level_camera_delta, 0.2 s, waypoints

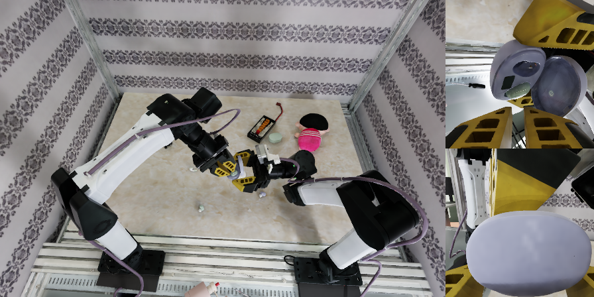R 37 592 333, -99 -10 -11, -11 -1 99, 58. L 20 554 316, 61 76 -22, 77 -50 40, 7. Camera 837, 0 82 57, 100 -1 0

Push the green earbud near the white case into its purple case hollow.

R501502499500499499493 L493485496503501498499
